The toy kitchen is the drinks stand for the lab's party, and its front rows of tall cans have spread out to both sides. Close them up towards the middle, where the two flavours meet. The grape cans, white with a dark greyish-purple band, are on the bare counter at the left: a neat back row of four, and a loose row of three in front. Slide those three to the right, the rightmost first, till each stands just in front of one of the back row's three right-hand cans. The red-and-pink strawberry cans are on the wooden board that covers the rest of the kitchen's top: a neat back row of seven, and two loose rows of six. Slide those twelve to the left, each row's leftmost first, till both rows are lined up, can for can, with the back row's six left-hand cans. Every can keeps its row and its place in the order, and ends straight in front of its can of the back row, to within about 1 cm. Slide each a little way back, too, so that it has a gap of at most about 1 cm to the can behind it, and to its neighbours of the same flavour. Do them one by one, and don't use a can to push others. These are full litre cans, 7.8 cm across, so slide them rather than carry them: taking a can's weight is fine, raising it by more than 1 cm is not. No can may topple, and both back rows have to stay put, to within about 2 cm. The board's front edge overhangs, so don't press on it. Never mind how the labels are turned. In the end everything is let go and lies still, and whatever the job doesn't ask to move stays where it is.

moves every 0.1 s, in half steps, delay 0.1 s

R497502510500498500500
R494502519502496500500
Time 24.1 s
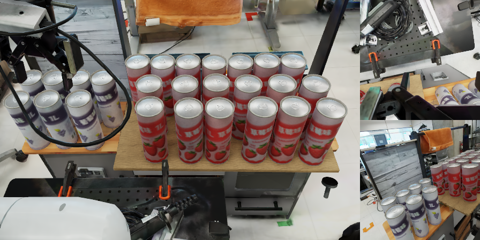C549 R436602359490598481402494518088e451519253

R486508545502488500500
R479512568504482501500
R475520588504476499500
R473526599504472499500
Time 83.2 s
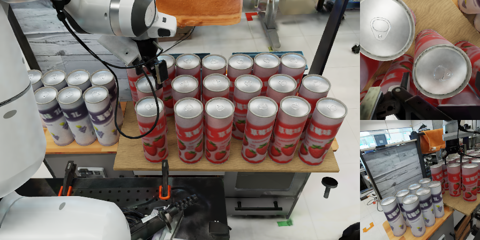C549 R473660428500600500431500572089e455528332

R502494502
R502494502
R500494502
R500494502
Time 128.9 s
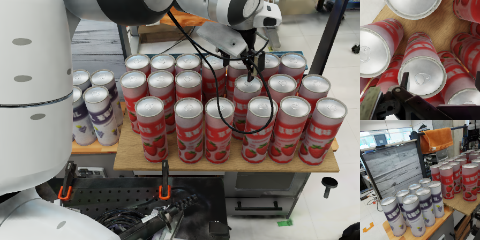C549 R538653427503600503433500574089e476535336

R521550497493496507500
R519548496493496507500
R517550496493496507500
R515548496493496507500
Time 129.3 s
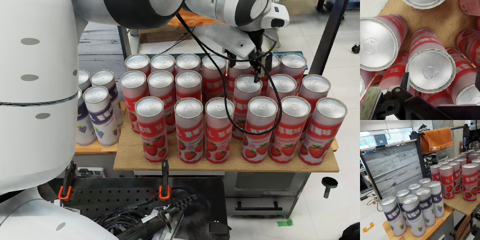C549 R542654427503600503433500574089e477537337

R513550496493494507500
R513550496493494507500
R511548495493496507500
R507548495493496507500
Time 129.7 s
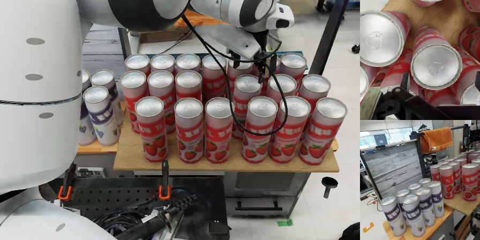C549 R545654427503600502432500574089e479538338

R502548496493496507500
R499546496493496507500
R497546496493496507500
R495546495493496507500
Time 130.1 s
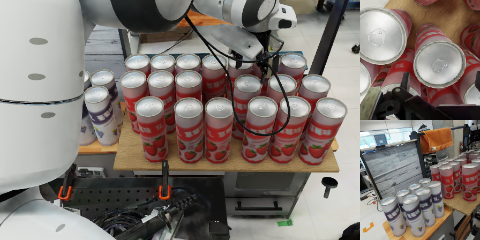C549 R546654427503600502433501574089e479539338

R495546495493496507500
R496542498495496505500
R498532500496496503500
R498518502
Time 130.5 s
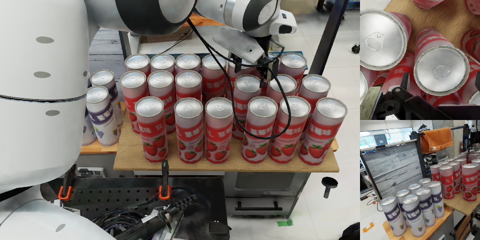C549 R546659426500600500432500573089e480541340

R498504502
R498496502
R498492498
R501494496
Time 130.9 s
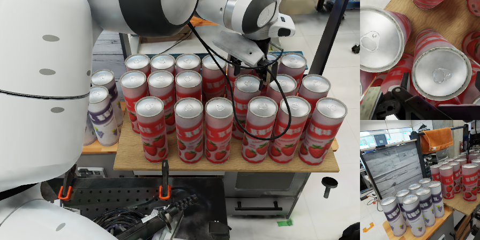C549 R546661427500600499431501572089e480543342

R499496494
R499496494
R497496496
R497496496
R497496496
R497496496
R497498496
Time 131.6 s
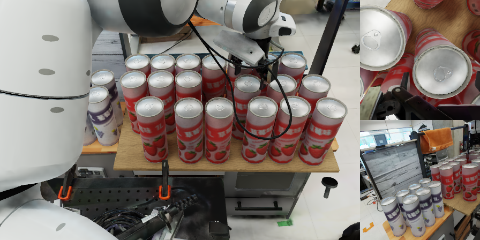C549 R546660427500600499431501572089e480542341

R497500496
R497502496
R498502498
hold
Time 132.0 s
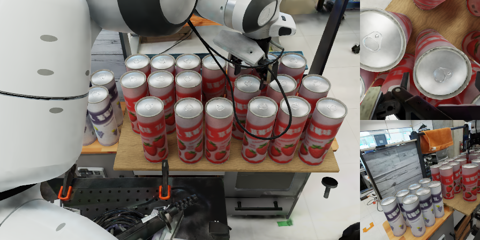C549 R546660426500600499431501572089e480542341

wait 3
R502504502
R502506502
R502510502
R503514504
R503518506
R505522507
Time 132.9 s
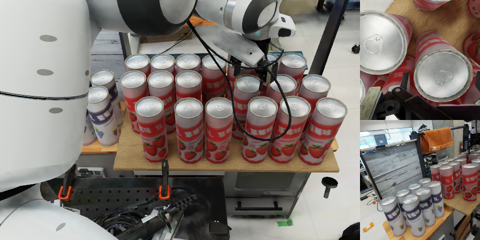C549 R545661425499600499431501572089e480542341

R505526509
R507530509
R507528511
R507530511
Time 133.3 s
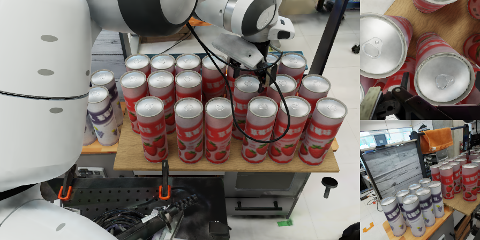C549 R545662425499600498431501572089e480542341

R507530511
R507528511
R507528511
R509528509
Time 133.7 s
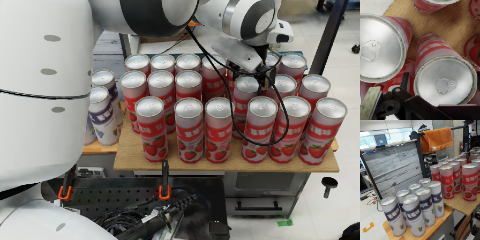C549 R545665425499600498431501572089e480543342

R509526509
R509524509
R507520511
R507516511
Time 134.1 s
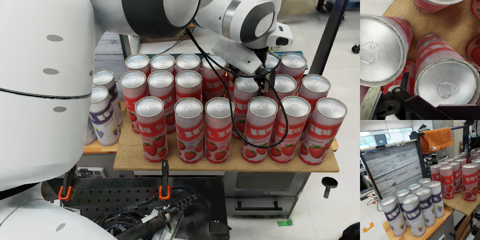C549 R545666424499600498431501572089e481544342

R506514513
R507514511
R509514511
R507512509
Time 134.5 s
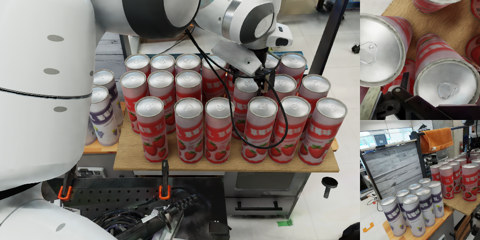C549 R545667425499600499431501572089e481544343

R507508509
R505504507
R503500506
R503498506
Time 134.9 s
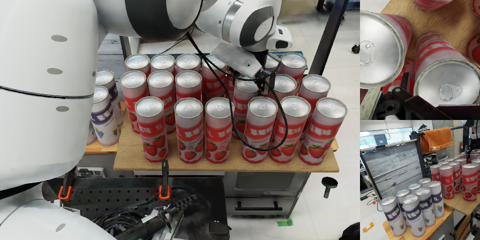C549 R545668425500600499431500572089e481545343

R501498504
hold
hold
hold
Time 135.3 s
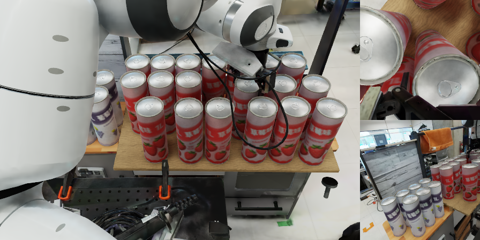C549 R546668426500600500431500572089e481545343

R498500498500500500482
R498500498500500500482
R498498498500500500485
R498498498500500500492
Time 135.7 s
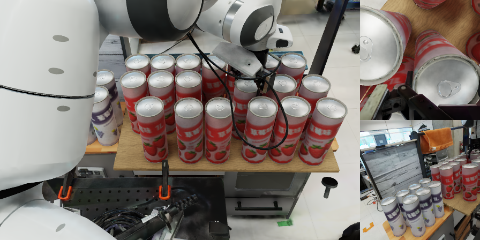C549 R546668426500600500431500572079e481545343

R498498498500500500492
R498498498500500500492
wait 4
R498494498
R498492498
R498488498
R498486498
R498486498
R498486498
R498486498
R498484498
R498486498
R498486498
R498486498
R498488498
R498488498
R500490498
R502490500
R502492502
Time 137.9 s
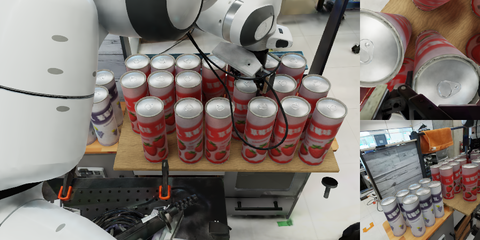C549 R545668425499600499431500572079e481545343

R503494504
R503496504
R503496504
R503496504
R503498504
R504498502
R504498502
R504500502
R504500502
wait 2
R496500503
R487500506
R470500510
R456500513
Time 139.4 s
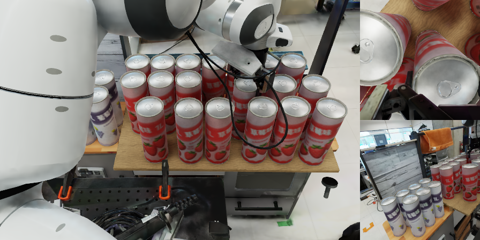C549 R545667426500600500431500572079e481544343

R440500515
R430500515
R426500513
R430500511500506500490
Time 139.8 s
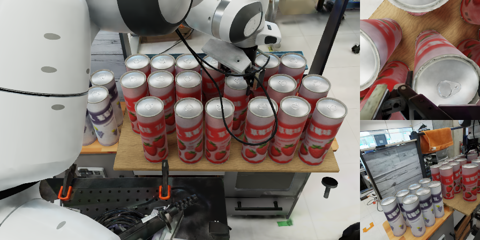C549 R539667428499600499429500571079e478544343

R449500506500506500490
R459500503500506498490
R466500502500506498490
R469500502500506498490
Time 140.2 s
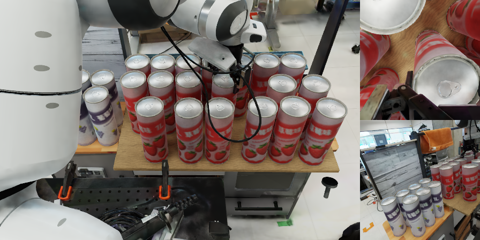C549 R529667430499600499429499570079e475542343

R471500502500506498490
R473500503500506498490
R475500503502506498490
R482500500502506496490
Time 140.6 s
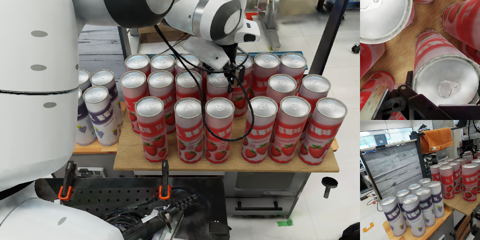C549 R525667431498600499429499571079e473541343

R484500500501506496490
R484498498500506498490
R488500498500506498490
R490500499
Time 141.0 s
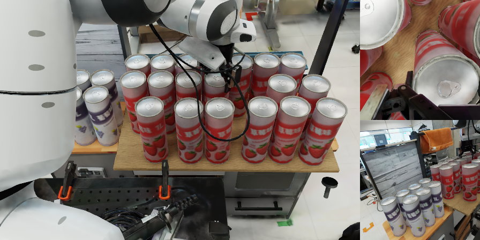C549 R523668432499600500429499571079e473541343

R492502499
R494504499
R494504499
R494506499
R496506499
R496504499
R496504499
R496502501
R496502501
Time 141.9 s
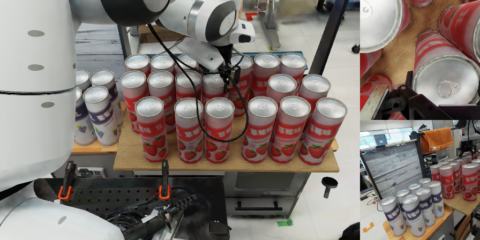C549 R523668431499600500429499571079e472541343

R496502499
hold
hold
hold
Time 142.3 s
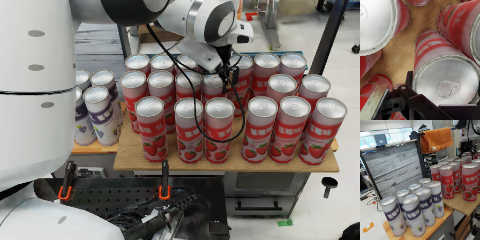C549 R522668432499600500431500572079e472541343

hold
hold
R500498500500500500514
R500498500500500500510
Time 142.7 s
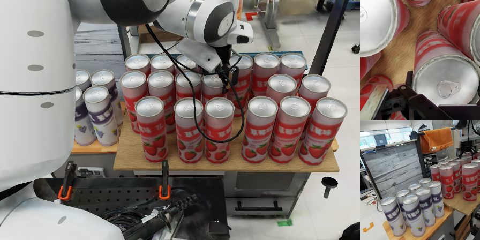C549 R522668431500600500431500573079e472540343

R500494500500500500510
R499500496
R498510488
R496514483492500503500
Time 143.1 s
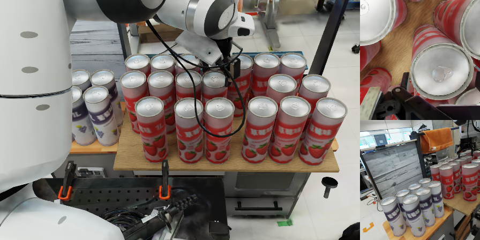C549 R523663434501600503431498573089e472538341

R496506481492500503500
R496496481492500503500
R496488483492500503500
R496484483492500503500
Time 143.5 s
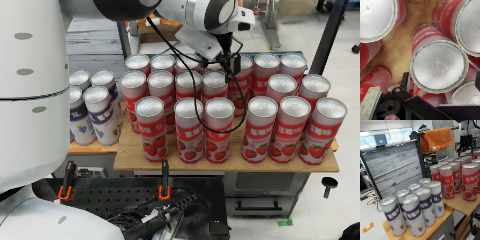C549 R522658434501600504431498572089e471536339

R514490482492500503500
R531498480492500501500
R562516476492500501500
R582530476492500503500
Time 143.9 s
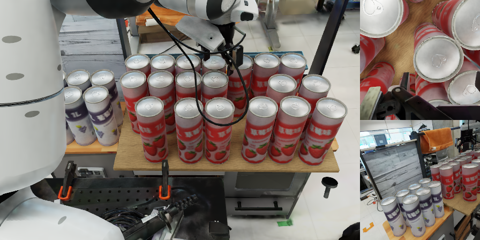C549 R523652433501600504431498573089e471534337

R579538480492498503500
R587546485492496503500
R590552491492494503500
R592556493491492505500
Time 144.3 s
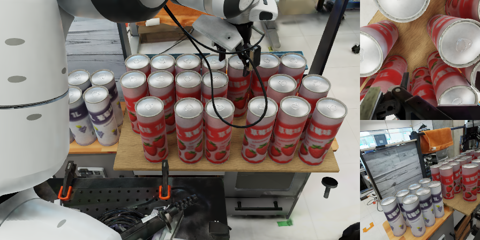C549 R535650429502600503433498574089e475534336

R597560494491492505500
R601562497493494505500
R593560500493494505500
R587562501493494505500
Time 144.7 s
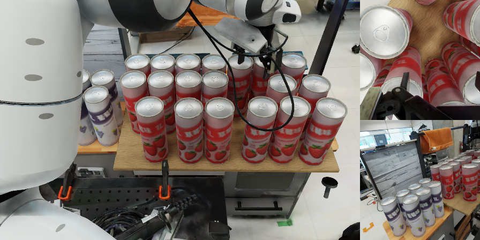C549 R549651426502600502433500574089e480538337

R576560504495494507500
R566560504495494507500
R546558506495494507500
R537558507495494507500
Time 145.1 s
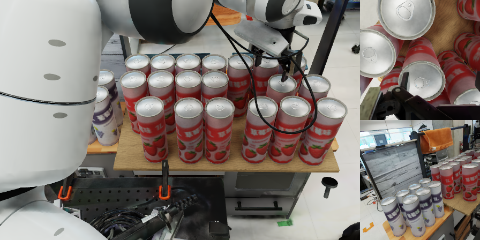C549 R561652425503600501433501574089e485543339

R531556508497494508500
R529556508497494508500
R528556505497494508500
R524556505497494508500
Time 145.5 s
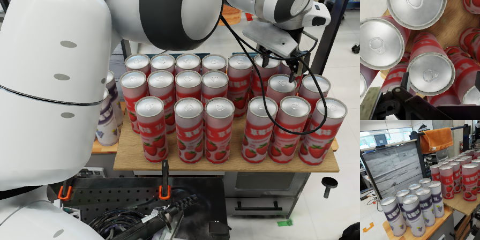C549 R565652425503600501433501574089e487545340

R520556504497494508500
R518556504497494508500
R518556504495494509500
R514554504495494509500
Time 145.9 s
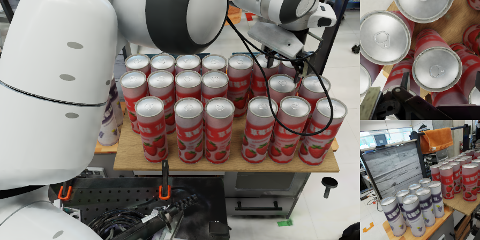C549 R568653424503600501433501574089e489547340

R511554505497494508500
R507554507497494508500
R503554506497494508500
R501554506497492508500
